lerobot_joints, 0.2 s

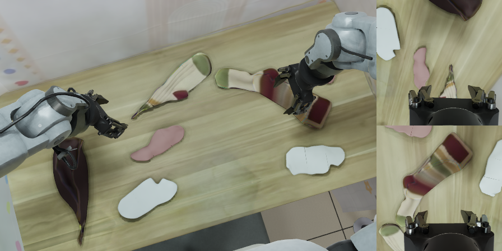R joints 71 37 -145 104 -133 4 36, 370 -317 126, -1 24 -97, -100 -3 0, 70. L joints -44 -50 104 -107 95 -32 -5, 439 70 153, 13 -34 -93, 92 39 -1, 75. Camera 143 -17 1210, 21 -6 -98, -28 -96 0
{"right_j1.pos": 70.8, "right_j2.pos": 37.3, "right_j3.pos": -145.0, "right_j4.pos": 103.7, "right_j5.pos": -133.3, "right_j6.pos": 4.4, "right_j7.pos": 35.7, "right_grip.pos": 78, "left_j1.pos": -44.4, "left_j2.pos": -50.4, "left_j3.pos": 104.2, "left_j4.pos": -107.1, "left_j5.pos": 95.0, "left_j6.pos": -31.9, "left_j7.pos": -5.3, "left_grip.pos": 84}

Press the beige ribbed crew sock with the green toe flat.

{"done": true}
